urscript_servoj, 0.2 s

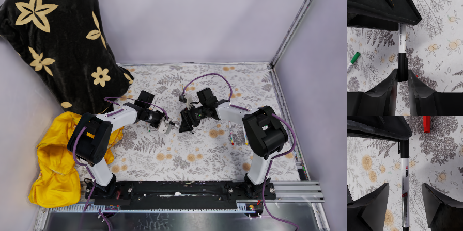R joints 29 106 62 -13 -44 -7, 285 -17 74, 1 79 -61, 77 -40 -50, 46. L joints -26 100 56 -18 48 92, 307 48 79, -2 -79 -61, -76 41 -51, 12. Camera -170 11 972, 50 2 -87, 0 -100 -2
servoj([0.4990, 1.8487, 1.0739, -0.2348, -0.7601, -0.1284]) # right
rq_move(113) # right
servoj([-0.4474, 1.7447, 0.9773, -0.3074, 0.8332, 1.6037]) # left
rq_move(218) # left

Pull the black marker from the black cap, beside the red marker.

rq_move(250) # right
rq_move(255) # left
